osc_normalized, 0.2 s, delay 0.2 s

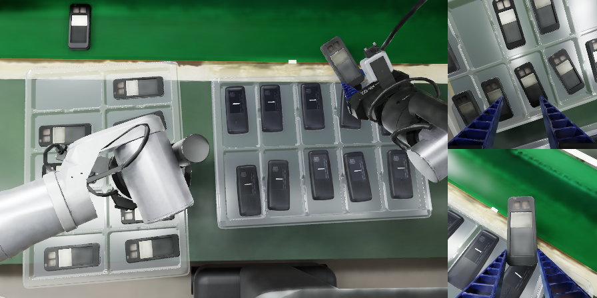R 444 -126 76, 67 28 -69, 52 -84 17, 47. L 238 328 106, 10 30 -95, 97 -25 2, 57. Camera 144 196 862, 18 -6 -98, -1 -100 6

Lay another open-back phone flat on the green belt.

[0.067, -0.168, -0.007, -0.044, 0.024, -0.090, 0.30, -0.130, 0.076, -0.039, 0.034, 0.004, 0.049, -0.09]
